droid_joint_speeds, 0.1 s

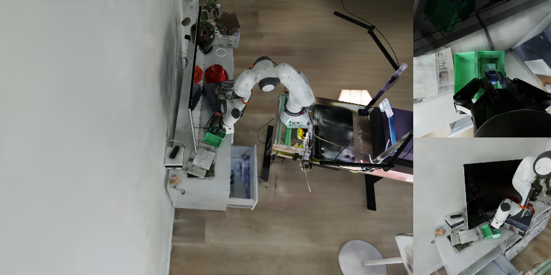R joints 25 40 -8 -121 -99 175 -49, 499 185 553, 34 -9 -94, -22 -98 1, 33. Camera 308 1256 2320, 13 -49 -87, -97 -25 0

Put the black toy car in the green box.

[0.00, 0.00, 0.00, 0.00, -0.02, 0.00, 0.01, 1.00]
